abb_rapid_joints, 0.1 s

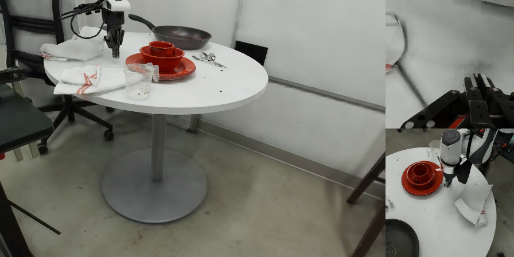R joints 9 42 -4 -114 5 158 63, 598 49 32, 2 0 -100, 87 49 2, 7. Camera 10 -765 342, 69 49 -53, 63 -77 11
MoveAbsJ [9.1,42.1,-4.2,-114.1,4.6,157.8,62.7], vmax, fine, tool0;
g_MoveTo 7.4;

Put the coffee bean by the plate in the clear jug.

MoveAbsJ [9.4,39.2,-4.7,-116.0,4.4,155.7,62.6], vmax, fine, tool0;
g_MoveTo 0.2;
